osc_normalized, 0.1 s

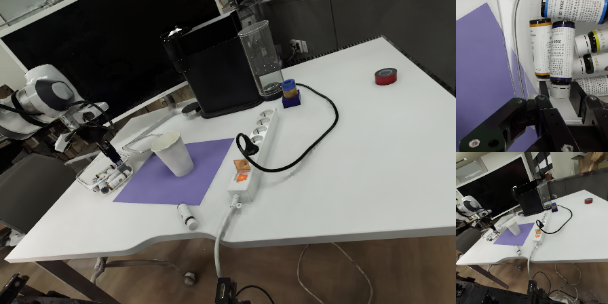R 556 217 42, -6 -11 -99, 59 80 -12, 30. Camera 48 -428 376, 75 39 -53, 20 -90 -38

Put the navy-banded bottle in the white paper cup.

[0.002, 0.000, 0.001, 0.000, 0.000, 0.000, 0.32]
